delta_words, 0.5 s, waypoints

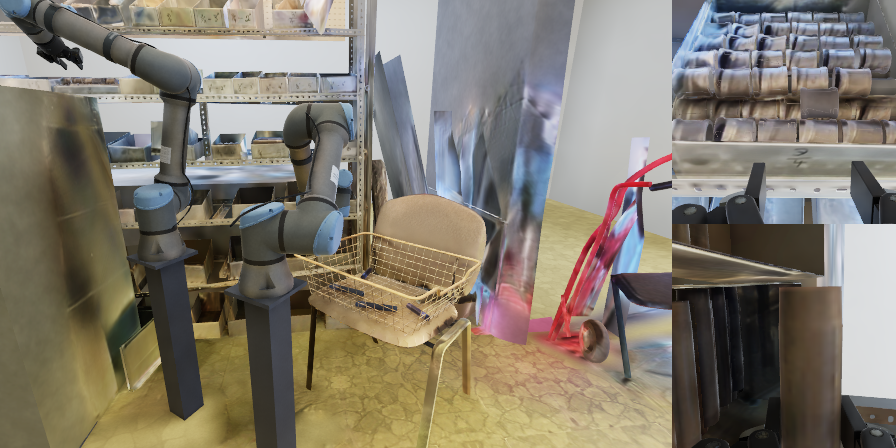R -7 322 1698, -12 26 96, -3 -97 26, 33. L -1005 -179 1476, -12 47 88, 99 0 13, 50. Camera 647, 0 29 96, 100 0 0

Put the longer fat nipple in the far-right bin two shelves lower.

R left 1 down 16 away 75 tipaway 0 close 33 L right 0 close 1
